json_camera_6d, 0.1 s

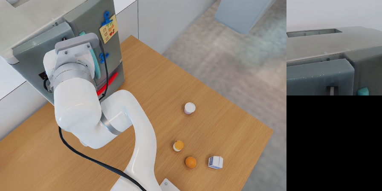R -215 -143 515, -37 -63 68, 92 -34 18, 0. Camera 952, 1 -44 -90
{"arm": {"position": [-0.215, -0.143, 0.515], "rotation": [-0.117, -0.699, -0.706, 0.923, -0.338, 0.182], "gripper": 0.000}}

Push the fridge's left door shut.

{"arm": {"position": [-0.221, -0.155, 0.521], "rotation": [-0.117, -0.700, -0.705, 0.922, -0.340, 0.184], "gripper": 0.000}}
